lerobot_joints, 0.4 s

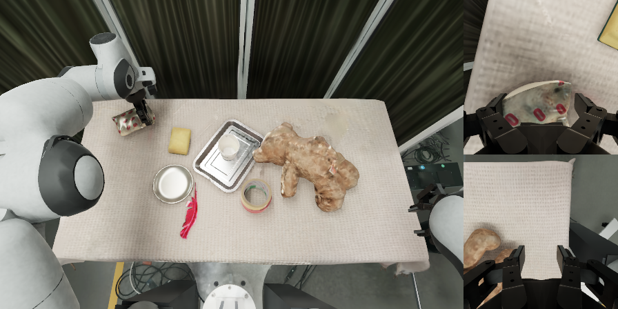R joints -16 -33 -17 -156 -11 124 19, 298 -439 243, 0 1 -100, -100 -4 0, 42. L joints 14 50 -8 -80 5 123 30, 692 344 27, -12 -5 -99, -92 -36 13, 85. Camera 204 -8 838, 38 2 -92, 4 -100 -1
{"right_j1.pos": -15.8, "right_j2.pos": -33.4, "right_j3.pos": -16.9, "right_j4.pos": -156.3, "right_j5.pos": -10.8, "right_j6.pos": 123.5, "right_j7.pos": 18.9, "right_grip.pos": 49, "left_j1.pos": 14.3, "left_j2.pos": 50.0, "left_j3.pos": -8.1, "left_j4.pos": -80.4, "left_j5.pos": 4.9, "left_j6.pos": 123.1, "left_j7.pos": 29.7, "left_grip.pos": 100}

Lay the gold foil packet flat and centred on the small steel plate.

{"right_j1.pos": -15.8, "right_j2.pos": -33.4, "right_j3.pos": -16.9, "right_j4.pos": -156.3, "right_j5.pos": -10.8, "right_j6.pos": 123.5, "right_j7.pos": 18.9, "right_grip.pos": 50, "left_j1.pos": 14.1, "left_j2.pos": 49.2, "left_j3.pos": -7.7, "left_j4.pos": -83.9, "left_j5.pos": 5.4, "left_j6.pos": 127.0, "left_j7.pos": 29.2, "left_grip.pos": 100}
